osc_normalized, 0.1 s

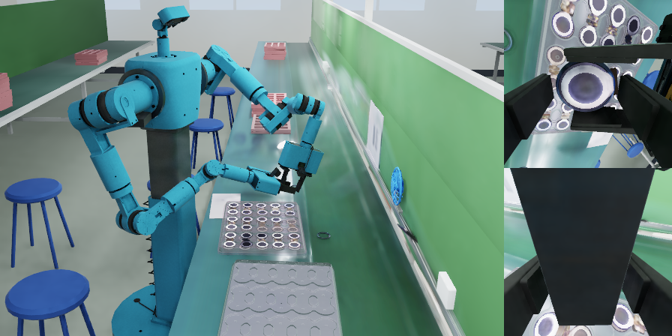R 466 27 181, 75 56 -35, 60 -80 1, 49. L 468 29 185, -28 -20 -94, -75 -57 34, 58. Camera 938 -1680 900, -32 88 -34, 94 34 0

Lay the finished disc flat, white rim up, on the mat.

[0.000, 0.000, 0.000, 0.000, 0.000, 0.000, -0.18, 0.040, 0.026, 0.119, 0.000, 0.000, 0.000, -0.60]
